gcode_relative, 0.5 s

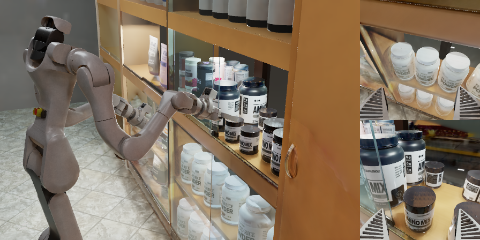R 529 -255 158, 88 17 -44, 19 -98 0, 118. L 514 223 -68, 74 0 -67, 0 -100 0, 119. Base. Camera -852 -1484 813, 63 70 -34, 74 -67 0

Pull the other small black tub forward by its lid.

T1 G91 G1 X-0.6 Y2.4 Z0.7 A0.2 B0.0 C0.2 S120.0
